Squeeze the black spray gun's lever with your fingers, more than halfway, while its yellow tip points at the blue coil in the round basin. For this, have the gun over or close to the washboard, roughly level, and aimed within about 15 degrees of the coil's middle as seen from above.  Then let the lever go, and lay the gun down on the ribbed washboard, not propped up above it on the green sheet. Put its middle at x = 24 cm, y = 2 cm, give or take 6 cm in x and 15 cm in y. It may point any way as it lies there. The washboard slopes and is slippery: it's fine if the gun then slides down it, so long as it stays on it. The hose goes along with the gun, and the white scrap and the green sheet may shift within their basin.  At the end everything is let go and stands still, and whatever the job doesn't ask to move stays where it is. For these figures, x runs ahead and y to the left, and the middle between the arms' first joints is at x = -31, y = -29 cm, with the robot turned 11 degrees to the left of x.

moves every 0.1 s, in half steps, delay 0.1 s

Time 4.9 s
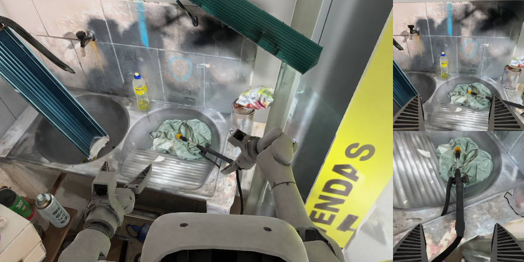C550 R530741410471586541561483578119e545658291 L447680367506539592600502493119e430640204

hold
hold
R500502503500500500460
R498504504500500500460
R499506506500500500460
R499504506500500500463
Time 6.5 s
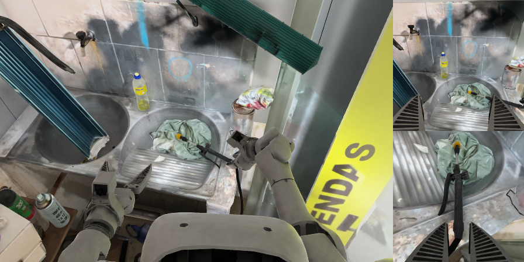C550 R531746412472587540560483578037e546656294 L447680367506539592600502493119e430640204

R492504506
R495504507
R495504507
R495504507
R494504505
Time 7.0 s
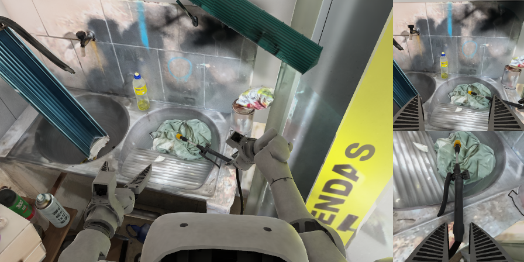C550 R530748413472587540560483578037e546656295 L447680367506539592600502493119e430640204

R495504507
R497500505
R495496504
R497496503
R497498503
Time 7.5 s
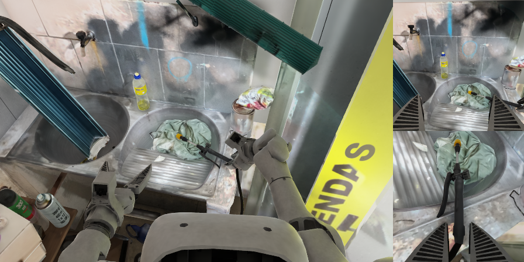C550 R529749413472587540560483578037e546655296 L447680367506539592600502493119e430640204

R497498503
hold
hold
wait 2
R500500500502500499463
R500500500502500499463
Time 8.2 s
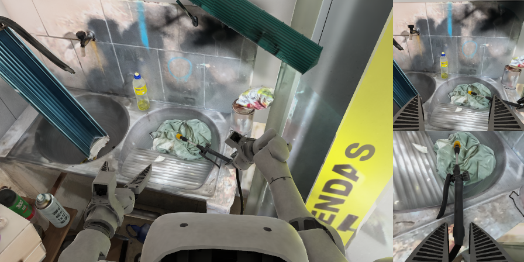C550 R529748414472587541560483578016e546655296 L447680367506539592600502493119e430640204

R500502497499500498485
R500504497499500498487
R500502497499500498487
R502502499499500498487
R497488497501496502490
R491476495504492505490
R484460493506488508490
